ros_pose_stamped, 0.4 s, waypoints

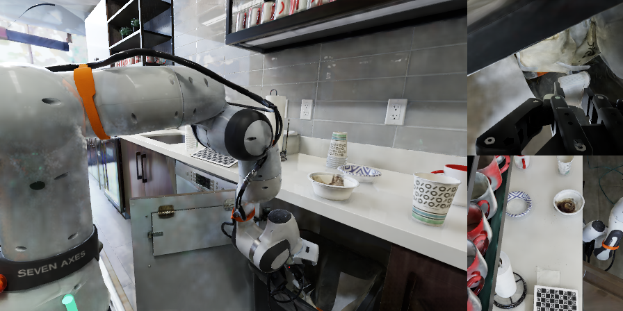R 665 -51 -356, 43 -2 -90, 38 91 16, 23. Camera -3 -422 269, 64 73 -21, 76 -65 3
pose: {position: {x: 0.6646, y: -0.0509, z: -0.3555}, orientation: {x: 0.207, y: 0.953, z: 0.035, w: 0.218}}
gripper: {position: 0.0235}

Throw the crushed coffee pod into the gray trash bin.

pose: {position: {x: 0.6723, y: -0.0478, z: -0.3660}, orientation: {x: 0.206, y: 0.953, z: 0.030, w: 0.220}}
gripper: {position: 0.0457}
